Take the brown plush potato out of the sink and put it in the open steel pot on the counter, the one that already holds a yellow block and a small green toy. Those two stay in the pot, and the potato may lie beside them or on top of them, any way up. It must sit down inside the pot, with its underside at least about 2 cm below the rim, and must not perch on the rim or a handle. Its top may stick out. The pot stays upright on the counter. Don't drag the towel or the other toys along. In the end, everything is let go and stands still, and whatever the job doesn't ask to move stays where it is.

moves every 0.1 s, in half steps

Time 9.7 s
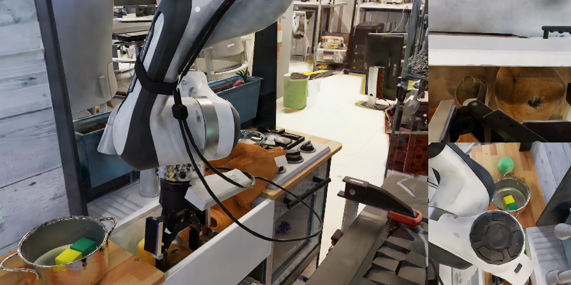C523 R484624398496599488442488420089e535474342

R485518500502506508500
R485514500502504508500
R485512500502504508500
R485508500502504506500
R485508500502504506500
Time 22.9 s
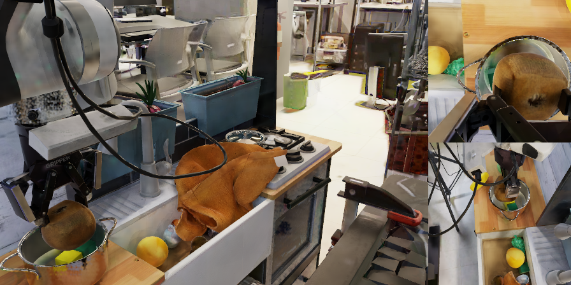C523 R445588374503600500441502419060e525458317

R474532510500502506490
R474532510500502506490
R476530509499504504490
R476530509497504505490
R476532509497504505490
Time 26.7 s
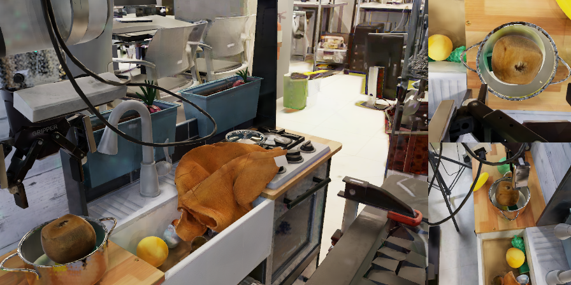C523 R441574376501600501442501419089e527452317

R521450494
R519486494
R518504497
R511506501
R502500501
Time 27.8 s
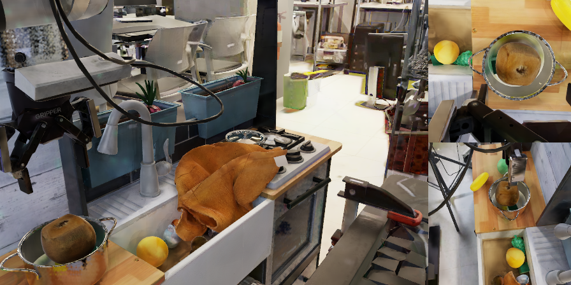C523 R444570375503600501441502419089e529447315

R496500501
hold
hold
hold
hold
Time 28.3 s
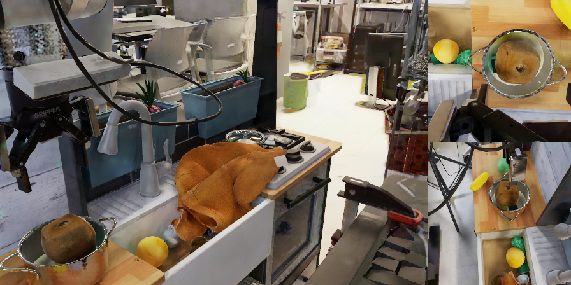C523 R444570375503600501441502419089e529447315

hold
hold
hold
hold
hold
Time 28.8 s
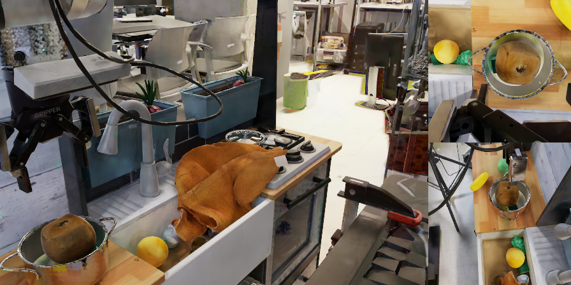C523 R444570375503600501441502419089e529447315

hold
hold
hold
R498502499
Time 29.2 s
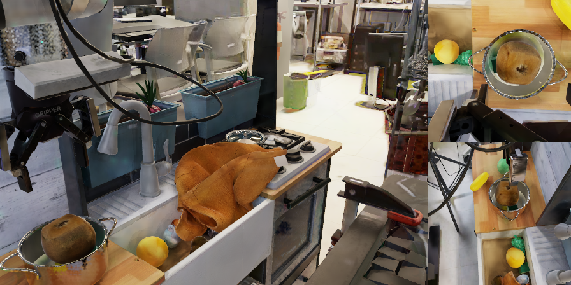C523 R444570375503600501441502419089e529447315

done
